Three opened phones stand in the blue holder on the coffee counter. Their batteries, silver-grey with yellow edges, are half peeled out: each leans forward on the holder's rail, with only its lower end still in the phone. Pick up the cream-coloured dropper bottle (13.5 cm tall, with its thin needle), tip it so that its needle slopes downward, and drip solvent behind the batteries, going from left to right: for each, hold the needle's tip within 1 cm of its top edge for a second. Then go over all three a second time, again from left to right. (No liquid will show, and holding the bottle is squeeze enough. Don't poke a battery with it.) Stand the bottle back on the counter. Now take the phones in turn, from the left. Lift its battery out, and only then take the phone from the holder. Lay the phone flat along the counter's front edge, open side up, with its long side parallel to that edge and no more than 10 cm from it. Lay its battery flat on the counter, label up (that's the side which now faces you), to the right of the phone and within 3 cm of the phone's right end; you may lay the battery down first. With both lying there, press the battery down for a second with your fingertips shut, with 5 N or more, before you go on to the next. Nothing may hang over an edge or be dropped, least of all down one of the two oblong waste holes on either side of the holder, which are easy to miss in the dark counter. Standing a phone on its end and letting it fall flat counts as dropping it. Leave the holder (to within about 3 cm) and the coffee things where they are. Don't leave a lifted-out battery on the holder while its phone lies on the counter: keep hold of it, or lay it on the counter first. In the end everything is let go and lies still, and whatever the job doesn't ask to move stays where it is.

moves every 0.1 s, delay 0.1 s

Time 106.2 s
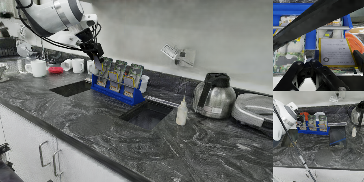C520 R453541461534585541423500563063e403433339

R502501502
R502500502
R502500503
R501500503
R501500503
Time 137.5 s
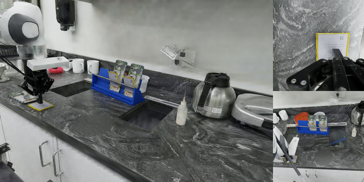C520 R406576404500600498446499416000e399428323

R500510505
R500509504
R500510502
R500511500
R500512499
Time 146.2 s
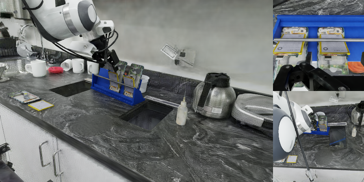C520 R471548442531587538423500564088e410431332

R507517512
R507516512
R507515511
R506514510
R506514509
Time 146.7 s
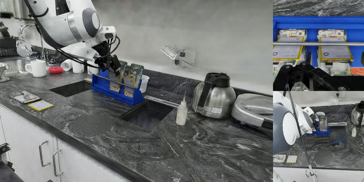C520 R473553444531587538423500564088e413433337

R506513509
R506512509
R505510507
R504508506
R503506505
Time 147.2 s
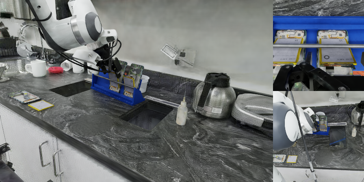C520 R474556446531587538423500564088e414435340

R502505505
R502504504
R502504504
R501503502
R501502501
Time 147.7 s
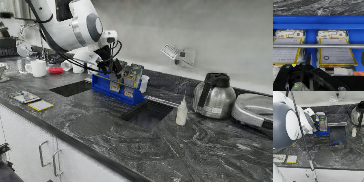C520 R474557447531587538423500564088e414435341

hold
hold
R500499500500500500460
R499499500500500500460
R499499499500500500460
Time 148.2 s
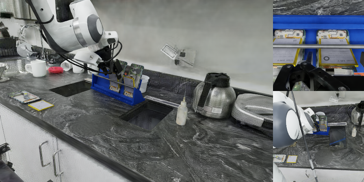C520 R474557447531587538423500564081e415436342

R499499499500500500460
R500499499500500500460
R500499499500500500460
R500499499500500500460
R500499499500500500460
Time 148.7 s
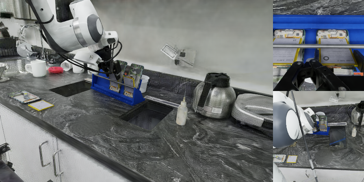C520 R474557447531587538423500564064e415436342

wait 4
R499491498
R498482497
R496460494
R494442491
R493450489
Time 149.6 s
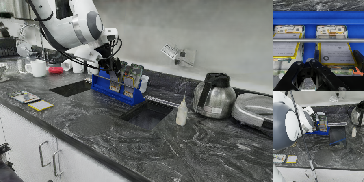C520 R475552448532586539423500564064e414435340

R493467488
R493487488
R494500489
R495504491
R496503492
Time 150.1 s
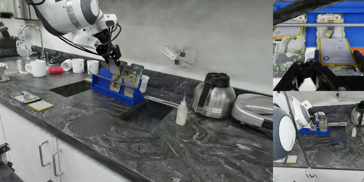C520 R474541447533586539423500564064e410431332

R497500494
R498498496
R499497498
R499498499
hold
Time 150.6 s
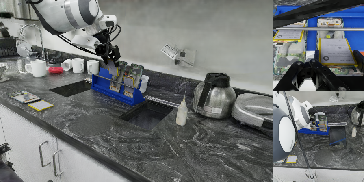C520 R473542445531587538423500564064e410431331

hold
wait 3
R492495489496498499490
R484490478492495498490
R476484468489492498490
R479484473492493498490
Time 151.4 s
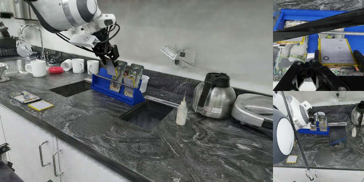C520 R471541442531589534421504561064e408430329

R481488469489491498490
R484495464485488497490
R489504462481486497490
R493508463479485497490
R497511465479484496490
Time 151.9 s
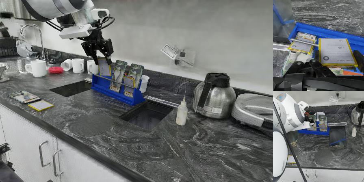C520 R465539429530593520414517548064e403427320

R500513467479483496490
R502513468478483495490
R504513468478483494490
R505512469478482494490
R505513470478482494490
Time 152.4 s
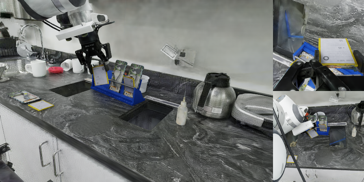C520 R464544414530595498407530522064e403427319

R506513471478482494490
R507514472478482494490
R508515473478482494490
R508516474478482494490
R508517474478482494490
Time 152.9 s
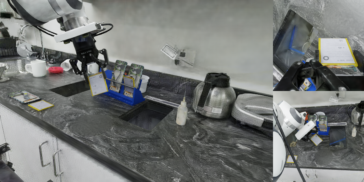C520 R464549400536590477407536492064e403427320

R508517474478482494490
R508516475478482494490
R508516475478482494490
R508516476478482494490
R508516476479481494490
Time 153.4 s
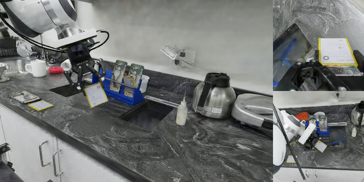C520 R465555386546579461413532463064e403428323

R508516476479481494490
R508516476478481494490
R508516477478481494490
R507517478478481494490
R507521483479481494490
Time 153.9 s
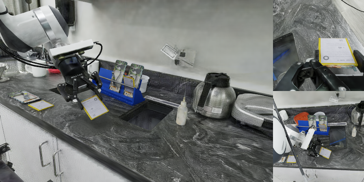C520 R466560373559564450425521437064e404429328

R507524487479481495490
R506520496485485496490
R506521501487487496490
R506520504488488496490
R506520505489488497490
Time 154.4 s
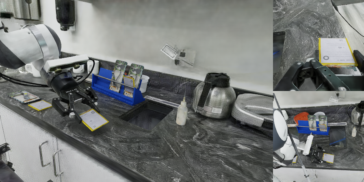C520 R467567365570549448437506422064e406432337

R505518506491489497490
R505517509494492498490
R505515511497494498490
R505514514500495498490
R506513515501496498490
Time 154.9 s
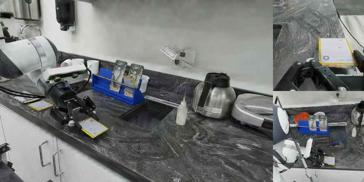C520 R467572362574543448443497418064e408435344

R505514515502496498490
R505515515503497497490
R505513515503497497490
R504512515503497497490
R504510515503497498490
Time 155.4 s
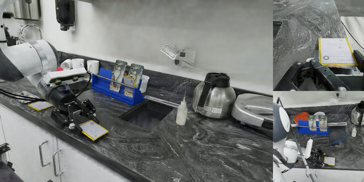C520 R467574362574542448444496417064e409437347

R504508514504497498490
R505507514504497498490
R505507514504497498490
R503507512503498498490
R502507508
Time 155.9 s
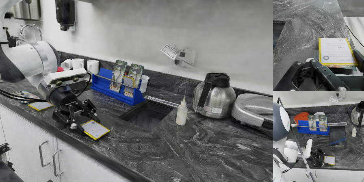C520 R468575364576542450446498416064e409438348

R501505504
R501503501
hold
hold
hold
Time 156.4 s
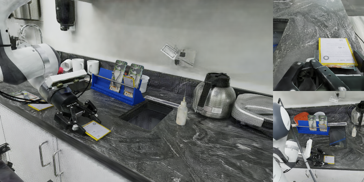C520 R468577366576542451446499416064e409439351

hold
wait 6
R500498499500500500524
R500498499500500500524
R500498499500500500524
R500498499500500500519
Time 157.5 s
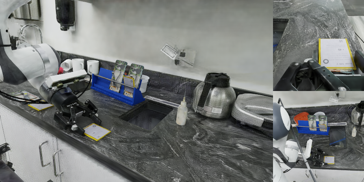C520 R468577366576542451446499416073e409439350

R500497499500500501510
R499496499
R491476503
R483457508
R475439512
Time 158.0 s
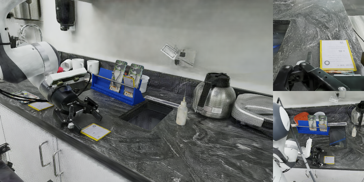C520 R468574367577542451446500416088e408438348

R469428513
R476445506
R484466499
R492486493
R495497491497502501500
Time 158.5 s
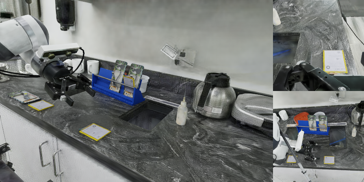C520 R461555373578543454448502415088e401430333

R495500492497502501500
R496500496498502500500
R498499499
hold
R500500502
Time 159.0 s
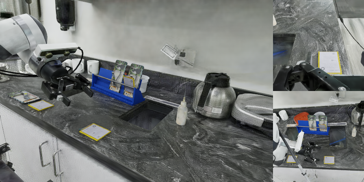C520 R460555370577542451446500416088e401430332

R501500502
R501500503
R501501502
R501501502
hold
hold
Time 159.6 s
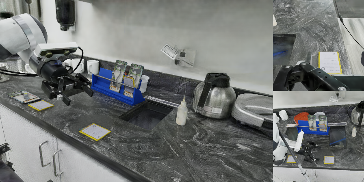C520 R460555371576542451446500416088e401430332

hold
hold
hold
hold
hold
hold
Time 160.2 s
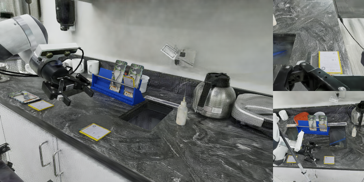C520 R460555371576542451446500416088e401430333

hold
R499497509507504501500
R497494519513509503500
R497491527520512503500
R497490532524514504500
R497489533526514504500
R497489532526514504500
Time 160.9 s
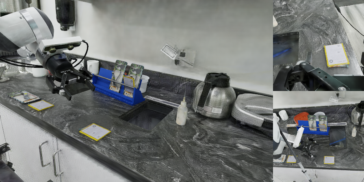C520 R459553379569552449436510424088e401430332

R497489531526514504500
R497490531526515503500
R497490531527515503500
R498490531527515503500
R499490531526515503500
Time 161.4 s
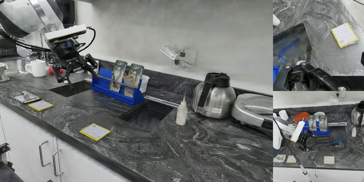C520 R458549391557569456423527443088e401429328

R499489531526515503500
R500490531526515503500
R501490531526515503500
R503491530526515503500
R504491530525515503500
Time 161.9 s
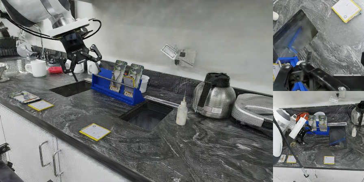C520 R458546403547583469413538468088e402428325

R505491529525516503500
R506491529525516503500
R507491530525516503500
R508492529525515503500
R509492529525515504500
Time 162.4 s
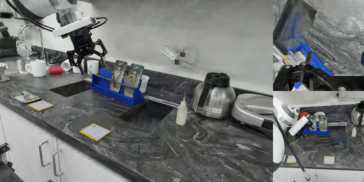C520 R460544415539591487408539497088e403428323

R509492528525515504500
R511493528525516504500
R511494527524516503500
R512496527524516504500
R511498527524515504500
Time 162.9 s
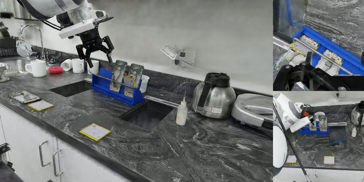C520 R465540427535593508409532525088e404428323

R512500527524515504500
R512501527523515504500
R511502525522514504500
R510502522519513504500
R509502519516511503500
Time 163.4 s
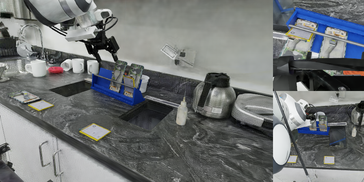C520 R470538438534589529415517549088e406429325

R506503512511507502500
R505502510509505501500
R505501510509504500500
R505500510508504500500
R506501510508504500500
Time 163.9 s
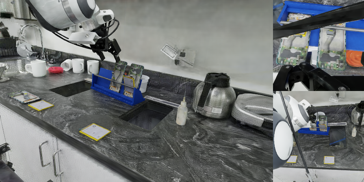C520 R472538443535586538420507559088e408429328

R505501510508504500500
R506501510508504500500
R504502508506503500500
R503502506504502500500
R501502504
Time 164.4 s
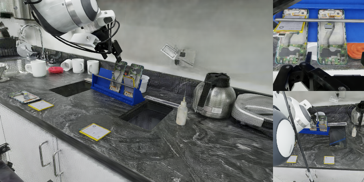C520 R474537446536583542423501564088e409430329

R500502502
R500502502
R500502501
R500503501
R499502500
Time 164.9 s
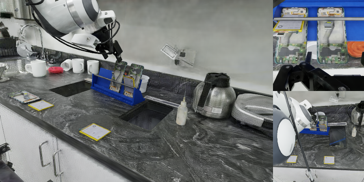C520 R475537447537582543423500564088e410430330

R498501500
R498500500
R498500500
hold
hold
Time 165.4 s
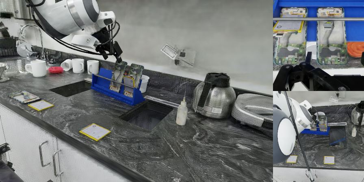C520 R474538447537582544423500564088e410430331

hold
hold
R504510505
R508519510
R511525514
R510520513
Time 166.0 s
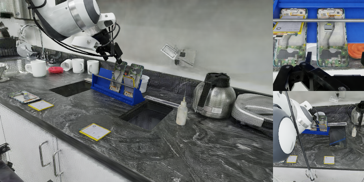C520 R475540447537582544423500564088e411431332

R510518514
R509514514
R508512514
R508511512
R507510511
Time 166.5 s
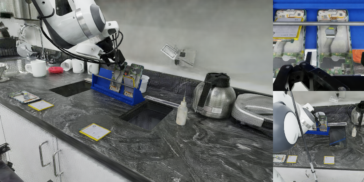C520 R478547451536582544423500564088e414434339

R507509510
R506509510
R506508509
R505507508
R504504507
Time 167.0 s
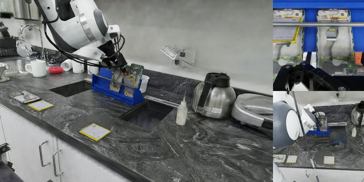C520 R479550453536582544423500564088e415436342

R503502506
R503501505
R503500504
R502500503
R502500503
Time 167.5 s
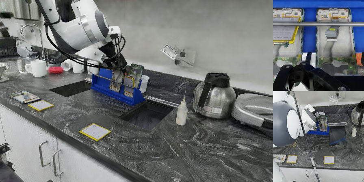C520 R480551454536582544423500564088e416437344

R501500502
hold
hold
hold
R500500500500500500460
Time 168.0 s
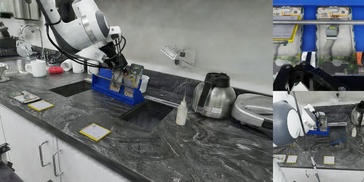C520 R480551454537582544423500564088e416437344

R500500500500500500460
R500500500500500500460
R500500500500500500460
R500500500500500500460
R500500499500500500460
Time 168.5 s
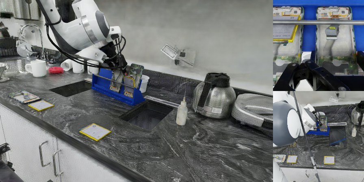C520 R480551454537582544423500564075e416437344

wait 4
R499493499501500499490
R499485498
R498470498503500497490
R499455498505500496490
R498444497506500495490
